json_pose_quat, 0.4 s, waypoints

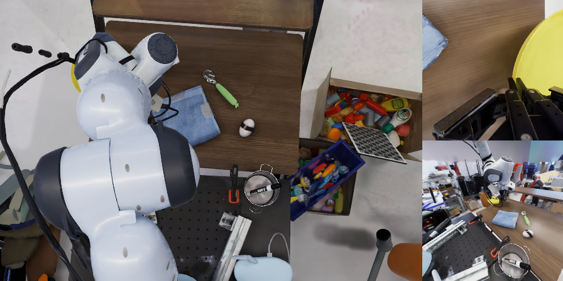R 595 204 68, 10 41 -91, 15 90 42, 4. Camera 209 -75 1169, 20 3 -98, 8 -100 -1
{"arm": {"position": [0.595, 0.204, 0.068], "rotation": [0.034, 0.083, 0.973, 0.213], "gripper": 0.004}}

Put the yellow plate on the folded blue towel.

{"arm": {"position": [0.577, 0.199, 0.082], "rotation": [0.015, 0.085, 0.974, 0.208], "gripper": 0.000}}
